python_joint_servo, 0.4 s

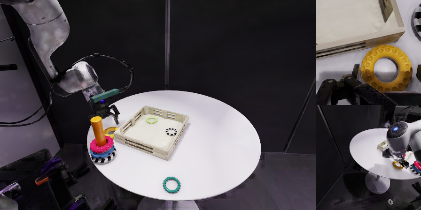R joints 15 28 14 -126 -48 130 -29, 462 148 37, 6 -51 -86, -99 -11 0, 88. Camera 185 -486 528, 61 63 -48, 72 -69 -1
arm.servo_j([0.261, 0.489, 0.236, -2.202, -0.835, 2.274, -0.504])
arm.gripper.move(0.088)

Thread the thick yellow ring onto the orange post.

arm.servo_j([0.271, 0.551, 0.217, -2.185, -0.871, 2.305, -0.466])
